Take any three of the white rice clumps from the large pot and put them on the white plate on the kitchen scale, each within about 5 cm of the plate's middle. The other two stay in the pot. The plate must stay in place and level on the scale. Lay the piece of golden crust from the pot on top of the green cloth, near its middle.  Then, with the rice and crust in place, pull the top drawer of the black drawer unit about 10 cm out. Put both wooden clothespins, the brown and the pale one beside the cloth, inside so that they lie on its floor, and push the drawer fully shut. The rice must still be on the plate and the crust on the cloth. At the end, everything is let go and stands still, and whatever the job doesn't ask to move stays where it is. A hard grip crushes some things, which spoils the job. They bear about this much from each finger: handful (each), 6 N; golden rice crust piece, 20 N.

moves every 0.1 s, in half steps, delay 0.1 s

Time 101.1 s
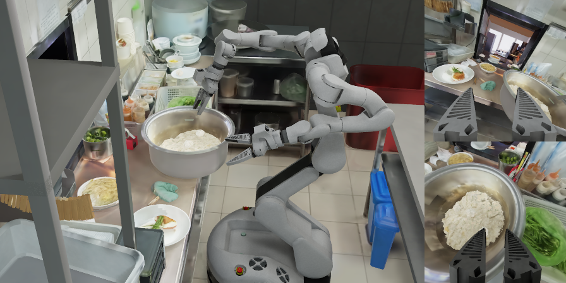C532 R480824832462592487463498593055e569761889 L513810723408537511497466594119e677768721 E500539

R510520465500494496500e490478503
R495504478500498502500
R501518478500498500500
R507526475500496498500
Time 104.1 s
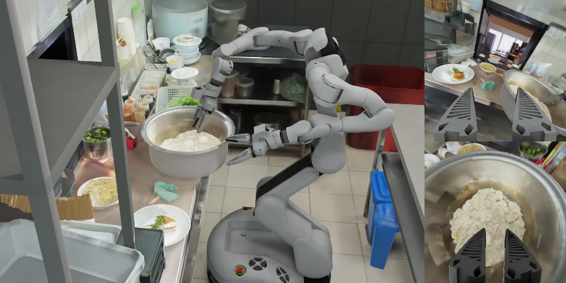C532 R478836812464592484458500591055e562756885 L513810723408537511497466594119e677768721 E500539

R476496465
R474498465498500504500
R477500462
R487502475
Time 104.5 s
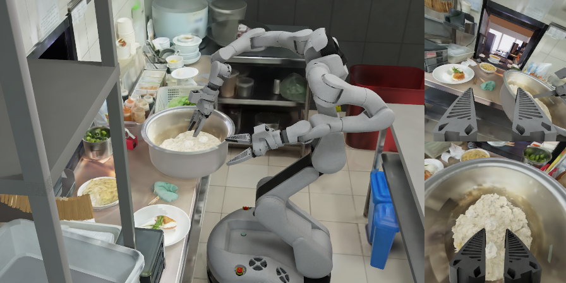C532 R473836805461590483458499591055e558756880 L513810723408537511497466594119e677768721 E500539

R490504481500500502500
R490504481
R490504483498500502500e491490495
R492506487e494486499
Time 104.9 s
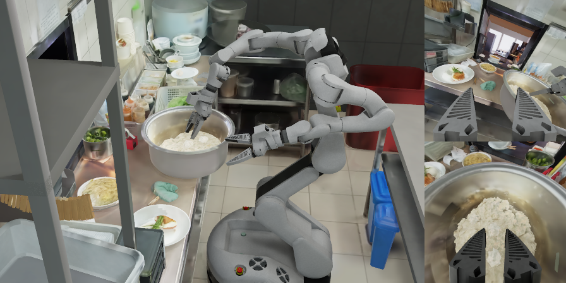C532 R472838800460590482458500591055e555756877 L513810723408537511497466594119e677768721 E500539

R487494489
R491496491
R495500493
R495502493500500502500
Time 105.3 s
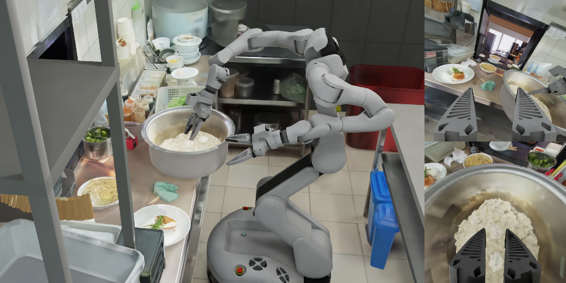C532 R470837798459589481458500591055e554755877 L513810723408537511497466594119e677768721 E500539

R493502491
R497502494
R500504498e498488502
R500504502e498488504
